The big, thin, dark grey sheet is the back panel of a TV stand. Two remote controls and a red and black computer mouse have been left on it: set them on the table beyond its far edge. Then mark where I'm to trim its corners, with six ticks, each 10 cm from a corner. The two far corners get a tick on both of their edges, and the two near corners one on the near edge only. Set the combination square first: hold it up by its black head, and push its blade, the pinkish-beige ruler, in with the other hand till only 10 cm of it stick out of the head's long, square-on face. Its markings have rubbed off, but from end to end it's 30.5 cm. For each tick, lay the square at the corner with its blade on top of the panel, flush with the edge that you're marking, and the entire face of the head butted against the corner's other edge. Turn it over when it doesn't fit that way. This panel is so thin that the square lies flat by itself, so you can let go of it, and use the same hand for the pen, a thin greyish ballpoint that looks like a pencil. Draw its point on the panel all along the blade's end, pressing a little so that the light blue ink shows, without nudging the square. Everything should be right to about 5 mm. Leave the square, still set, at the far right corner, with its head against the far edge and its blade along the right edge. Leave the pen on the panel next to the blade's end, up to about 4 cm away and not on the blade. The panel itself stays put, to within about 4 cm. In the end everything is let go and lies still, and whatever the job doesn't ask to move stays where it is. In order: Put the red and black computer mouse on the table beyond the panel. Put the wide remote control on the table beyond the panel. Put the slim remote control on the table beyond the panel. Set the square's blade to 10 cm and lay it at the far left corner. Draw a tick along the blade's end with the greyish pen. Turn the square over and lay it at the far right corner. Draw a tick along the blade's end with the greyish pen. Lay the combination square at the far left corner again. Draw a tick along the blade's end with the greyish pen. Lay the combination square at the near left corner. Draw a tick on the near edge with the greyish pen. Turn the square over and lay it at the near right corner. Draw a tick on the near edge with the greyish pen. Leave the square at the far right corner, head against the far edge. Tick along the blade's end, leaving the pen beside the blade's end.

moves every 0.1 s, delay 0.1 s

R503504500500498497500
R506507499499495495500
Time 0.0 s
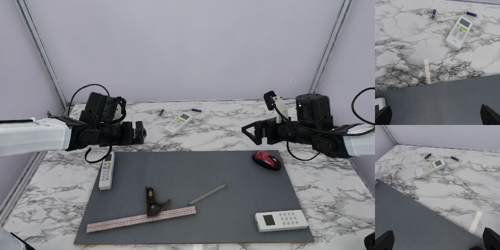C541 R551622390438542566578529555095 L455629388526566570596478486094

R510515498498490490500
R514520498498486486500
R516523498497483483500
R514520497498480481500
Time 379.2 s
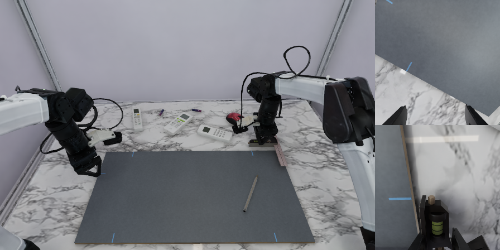C541 R566657407498600500503500600028 L432635359515598510554500416061

R501503499
R501503500
R500502500
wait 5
R499502500
R499503500
R497505498500499500490
R496507497
R496508496500498500490
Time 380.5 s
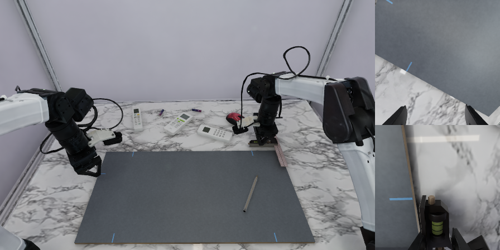C541 R566657407498600500503500600028 L432635359515598510554500416061

R496506497
R497503500
R498501502
R498500502
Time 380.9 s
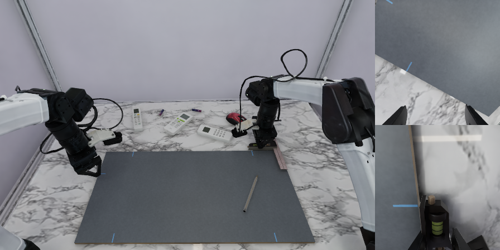C541 R565659405499600498502502600028 L432635359515598510554500416061

hold
hold
hold
hold
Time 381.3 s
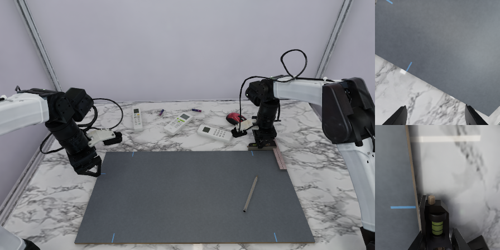C541 R565660406499600499502501600028 L432635359515598510554500416061

R499498501
R499498501
R500498500
R500498501
R501499500
R501499499
R501499497
R501498495
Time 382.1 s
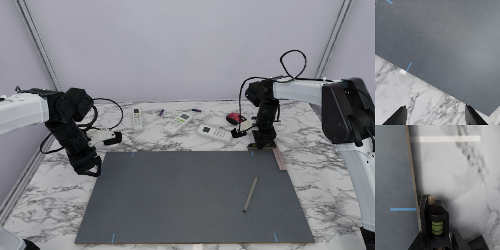C541 R565661405499600499502501600028 L432635359515598510554500416061

R501497495
R501497494
R501496495
R501496496
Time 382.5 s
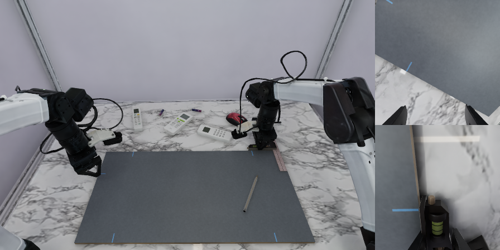C541 R565661405498600500502500600028 L432635359515598510554500416061

R501496497
R501496497
R501496497
R501496498
R500497498
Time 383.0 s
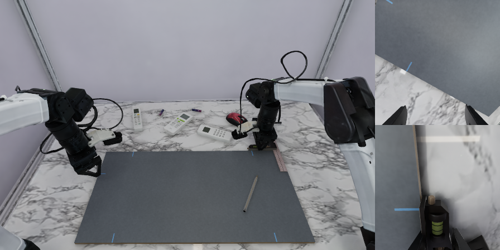C541 R565661404498600500502500600028 L432635359515598510554500416061

R500497499
R500497499
R500498499
hold
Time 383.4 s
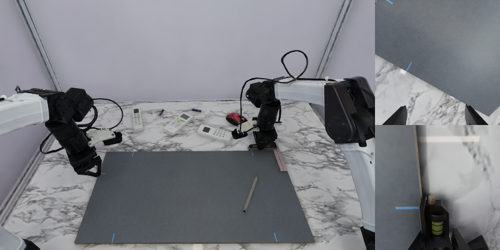C541 R565660404498600500501500600028 L432635359515598510554500416061

hold
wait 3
R500500500500499500531
R500501500499499500531
R500492499500501501528
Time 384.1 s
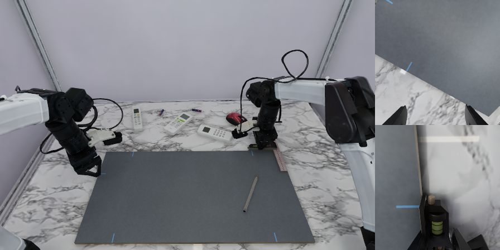C541 R565657405498600502501498600056 L432635359515598510554500416061

R499493497499502501500
R498498492499508502483
R496498488501514504483
R494500485504520507488
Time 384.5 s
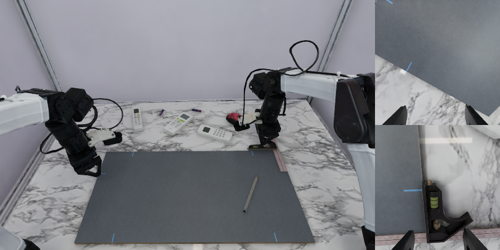C541 R565649404497600506504494600047 L432635359515598510554500416061

R493504484506523508500
R491510489508525509500
R489515492509527510500
R488520493509527510500
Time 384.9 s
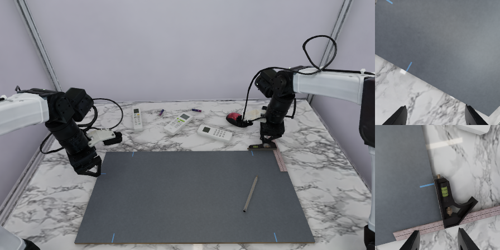C541 R565642397492598517526485596040 L432635359515598510554500416061

R488522493510527510500
R488522494511527510500
R488521494511528510500
R488520495512529510500
